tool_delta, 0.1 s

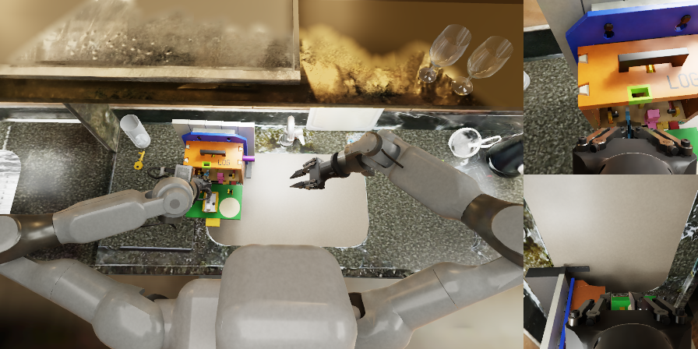R 108 1027 339, -65 76 -1, -2 -3 -100, 28. L -165 1059 365, 11 85 51, 98 -2 -17, 6. Camera 1217, 1 94 33, 100 -1 0

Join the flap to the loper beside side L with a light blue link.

R500500500500500500501 L502504506508494491494
